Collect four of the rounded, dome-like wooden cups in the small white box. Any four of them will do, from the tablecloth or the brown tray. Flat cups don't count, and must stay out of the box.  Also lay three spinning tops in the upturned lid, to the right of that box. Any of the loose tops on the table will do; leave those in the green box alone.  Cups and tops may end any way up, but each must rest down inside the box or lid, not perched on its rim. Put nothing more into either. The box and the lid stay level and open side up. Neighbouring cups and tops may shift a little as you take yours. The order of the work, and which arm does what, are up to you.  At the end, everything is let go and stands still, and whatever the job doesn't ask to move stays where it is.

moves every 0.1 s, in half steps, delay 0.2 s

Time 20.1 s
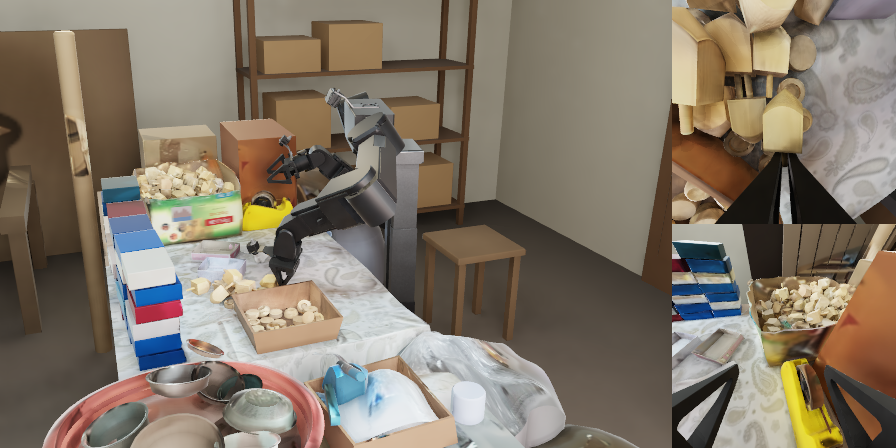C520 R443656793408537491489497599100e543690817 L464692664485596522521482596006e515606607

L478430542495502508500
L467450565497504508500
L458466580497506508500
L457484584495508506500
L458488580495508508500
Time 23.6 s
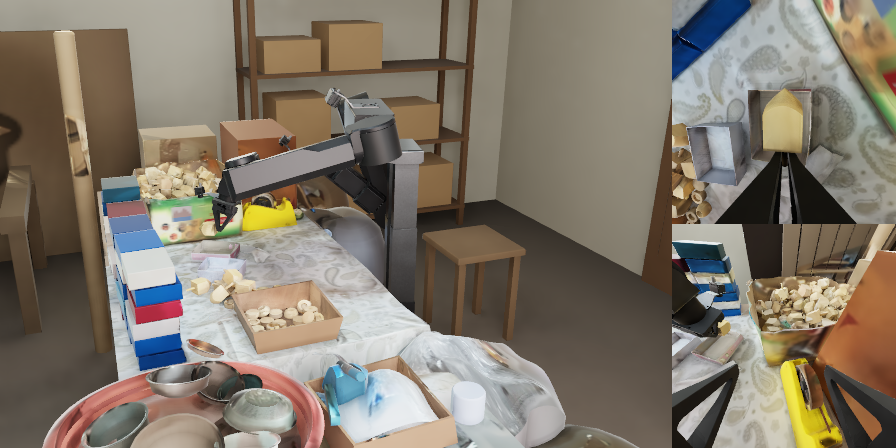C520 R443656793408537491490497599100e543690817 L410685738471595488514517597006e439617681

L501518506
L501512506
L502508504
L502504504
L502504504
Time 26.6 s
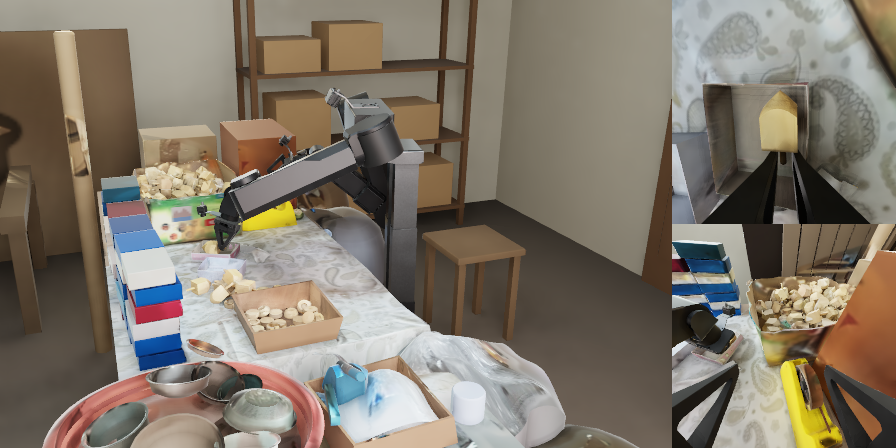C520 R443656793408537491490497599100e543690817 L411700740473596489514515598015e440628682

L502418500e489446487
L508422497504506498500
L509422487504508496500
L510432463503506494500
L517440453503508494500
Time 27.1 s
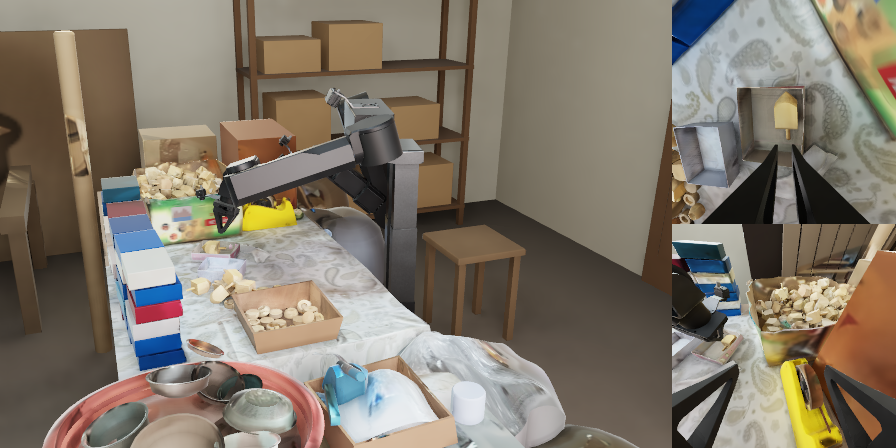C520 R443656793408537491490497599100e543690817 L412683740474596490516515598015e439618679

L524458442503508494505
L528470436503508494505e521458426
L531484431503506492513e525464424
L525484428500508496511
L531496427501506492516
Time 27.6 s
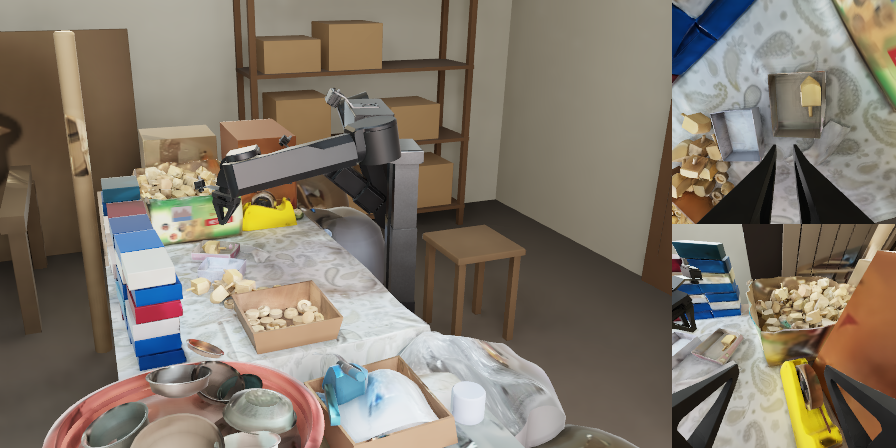C520 R443656793408537491490497599100e543690817 L415674726479598493522512597023e443609664

L533500427501506492511
L535498429501506492516
L535498427501506492511
L533496427503506492512
L533496427503506492507
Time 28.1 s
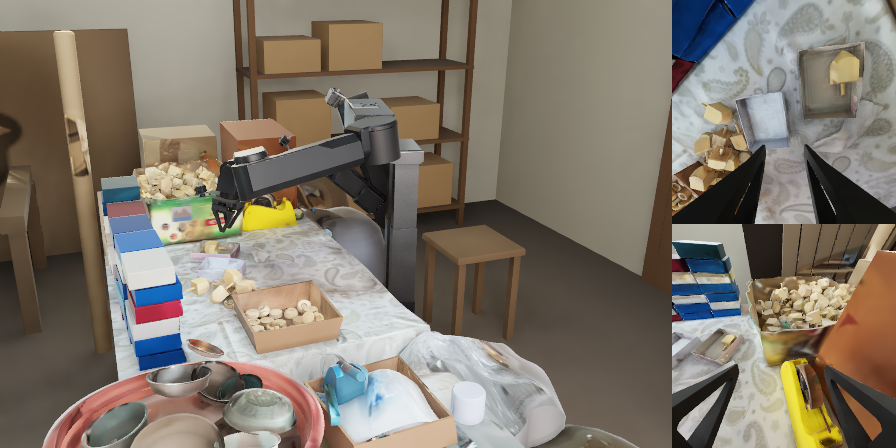C520 R443656793408537491490497599100e543690817 L421674709484599495527509596047e452605646

L531496427501504494500e554472437
L533496429501504494500e554470443
L531494429501506494500
L533498429501504492500
L531498427501504492500
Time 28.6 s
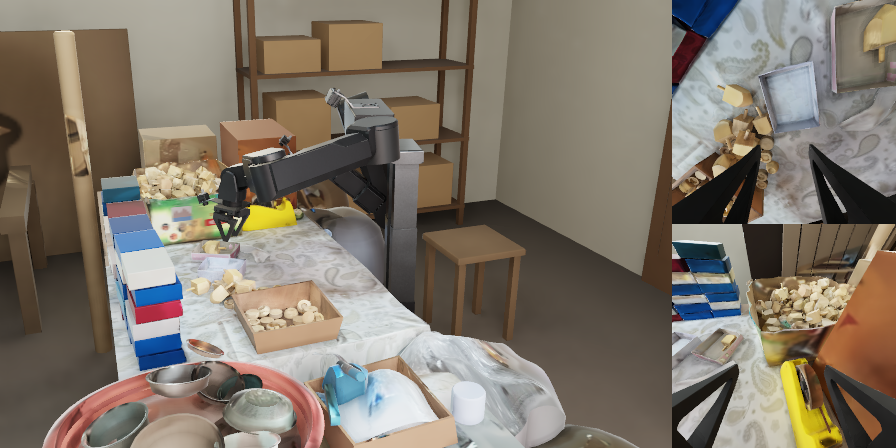C520 R443656793408537491490497599100e543690817 L427673692489599497533506594053e465601631

L531496429501506492500
L529496426501502494500
L527498426501502494500
L527498426501502494500
L522498420501500494500
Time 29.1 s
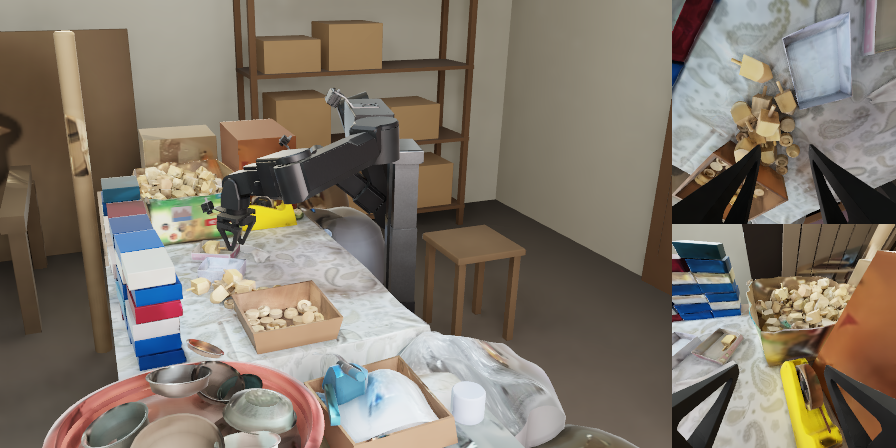C520 R443656793408537491490497599100e543690817 L434674676496600500540502592053e481598619

L520498420
L518498419498496498500
L513498449
L510510457
L512518461
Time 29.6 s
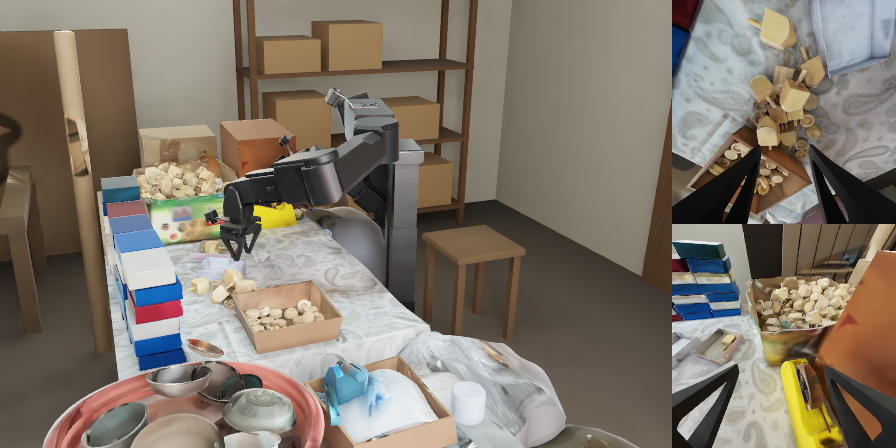C520 R443656793408537491490497599100e543690817 L440674659499600500540500592053e495596612

L514522457
L513516467
L508522483
L505524494e492498503
L507528493e490498503
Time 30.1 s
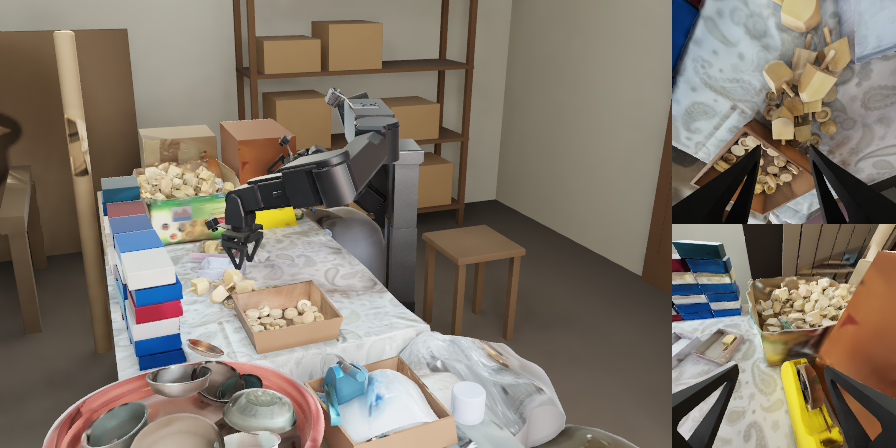C520 R443656793408537491489497599100e543690817 L441676653498600500541501591053e499596611

L505520492
L496512498
L500514500
L504518500
L506522499
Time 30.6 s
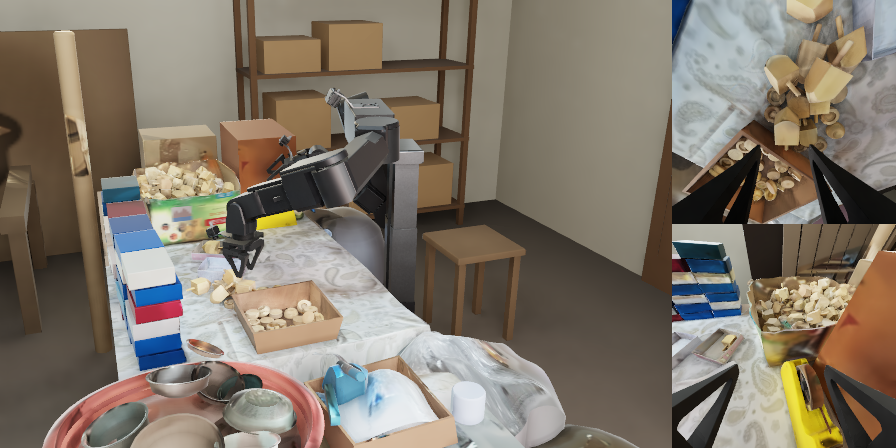C520 R443656793408537491489497599100e543690817 L441681651498600500540501592053e498597611

L504516498
L502508500
L502504500
L502504500
L502504500
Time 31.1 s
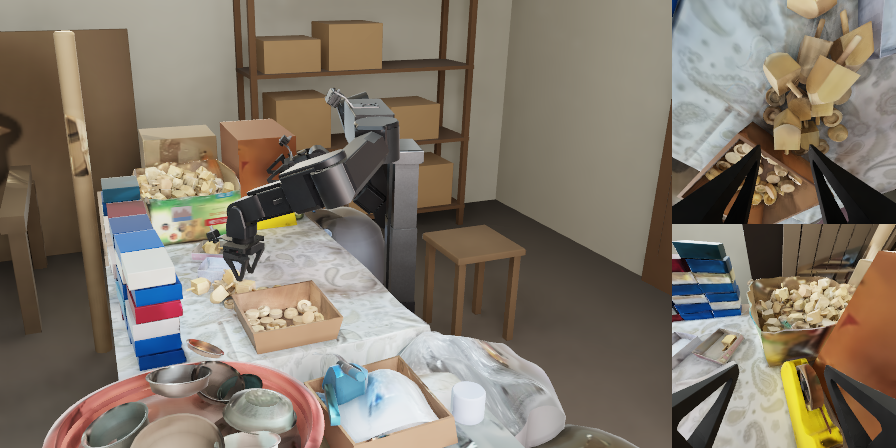C520 R443656793408537491489497599100e543690817 L442683651499600500540501592053e497598611

L502504500
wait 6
L502512502
L502524504
L504532504
L502534502
L500528500
L502522498
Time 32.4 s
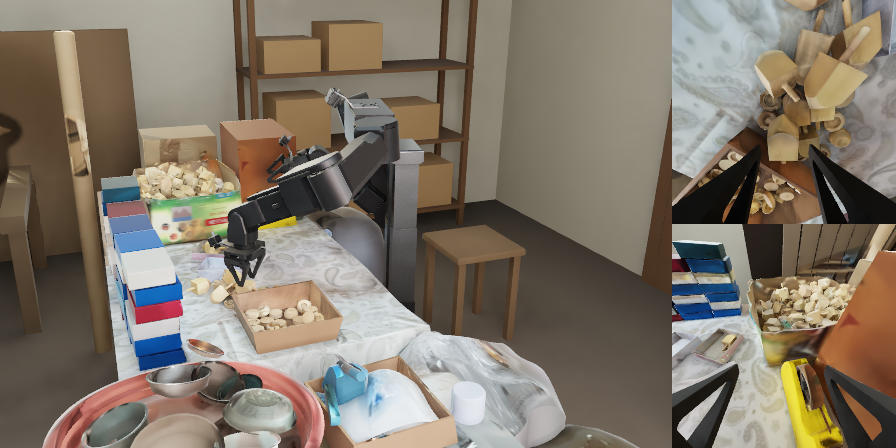C520 R443656793408537491489497599100e543690817 L442689652499600500541500591053e495599612

L500510498
L500504498
hold
hold
L498500498500502500495
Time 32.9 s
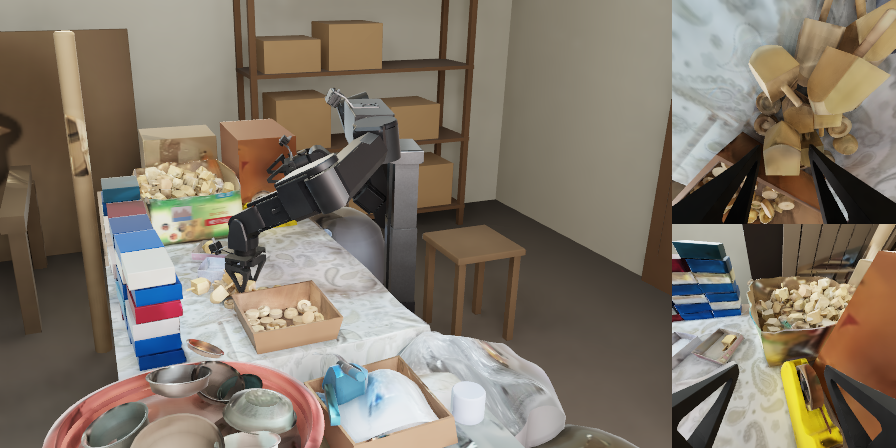C520 R443656793408537491489497599100e543690817 L442692652500600500540500591053e494600612

L498500500500502500495
L498500500500500500490
L500500502500500500490
L500500500500500500490
L502500500500500500490
L502500500500500500490
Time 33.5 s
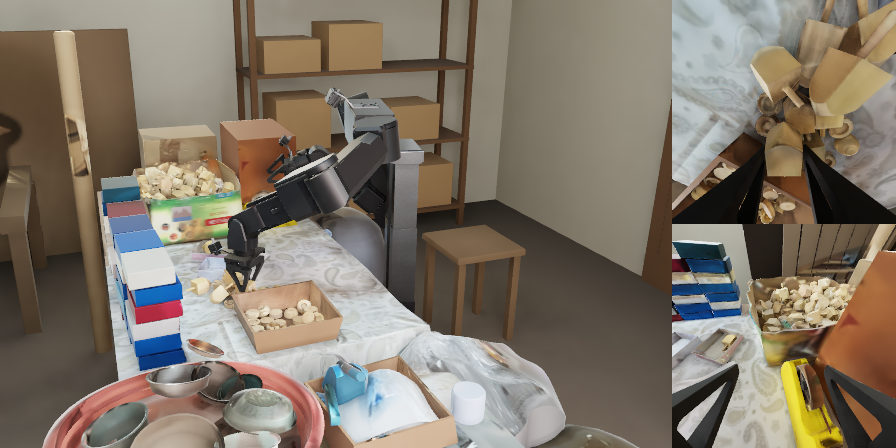C520 R443656793408537491489497599100e543690817 L442692652499600500541501591037e494600612

L502500502500500500490
L502500500500500500495
L500500500500500500495
L500478500500500500495
L500454500500500500505
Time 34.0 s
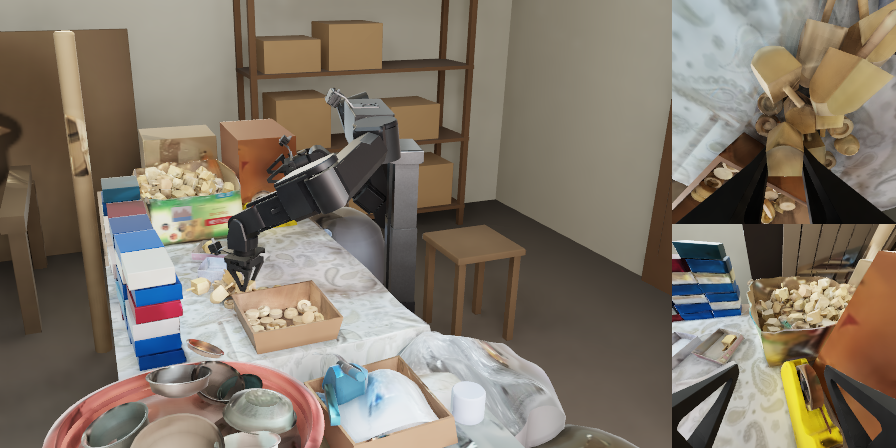C520 R443656793408537491489497599100e543690817 L442692652499600500541501591033e494600612

L493432509
L490422515
L480438536504496504500e500492500
L470456555504494504500e473502511
L469480573
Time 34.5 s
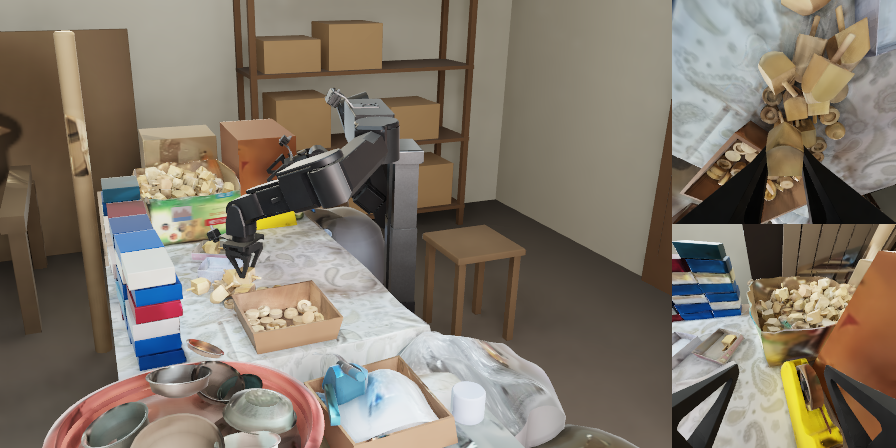C520 R443656793408537491489497599100e543690817 L441679653500600498538502592033e494597613

L470496583504502500500
L470500581504498498500
L470498575502496498500
L466498575502498500500
L467498573502498500500
